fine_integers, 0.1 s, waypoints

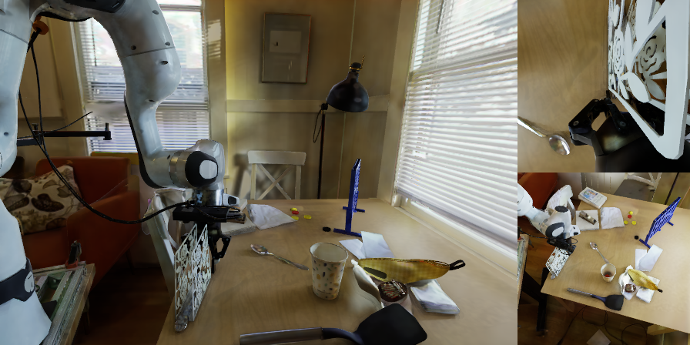R 386 113 16, -10 -21 -97, -89 45 0, 38. Camera 271 -513 428, 39 90 -22, 92 -39 2
38634,11262,1559,15400,-25065,1833,3784

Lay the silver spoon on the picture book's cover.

38833,11490,1626,15416,-25034,1883,3819
